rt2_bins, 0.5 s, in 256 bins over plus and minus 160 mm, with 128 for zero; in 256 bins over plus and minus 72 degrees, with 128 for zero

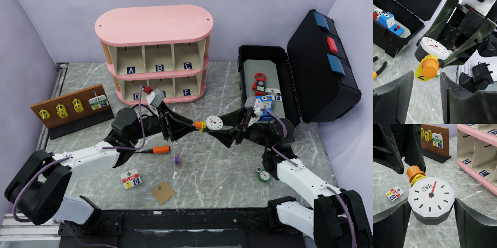R 254 -100 237, 40 91 9, 91 -39 -12, 54. L 251 -22 247, 30 -95 8, -85 -23 48, 33. Camera -185 13 961, 52 -3 -85, -2 -100 2

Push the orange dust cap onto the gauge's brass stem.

0 128 128 128 128 128 128 216 130 141 130 127 128 130 155
